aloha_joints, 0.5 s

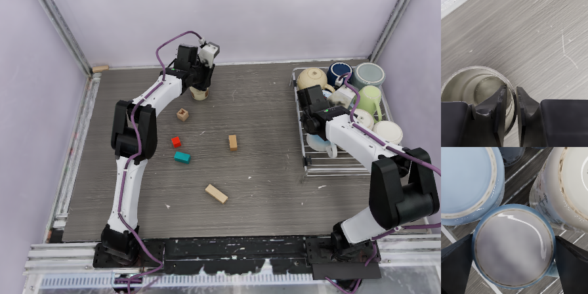R joints 16 86 57 -29 42 47, 352 -298 129, 56 -53 -64, -68 -73 1, 82. L joints -19 140 116 -17 10 12, 592 80 81, 66 -41 -63, -56 -82 -5, 12. Camera -178 0 942, 50 3 -87, -1 -100 -5
[-0.333, 2.437, 2.030, -0.292, 0.174, 0.215, 0.13, 0.278, 1.509, 0.991, -0.507, 0.730, 0.816, 0.92]

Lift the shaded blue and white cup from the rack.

[-0.332, 2.438, 2.028, -0.291, 0.178, 0.213, 0.47, 0.274, 1.509, 0.989, -0.494, 0.726, 0.802, 0.46]
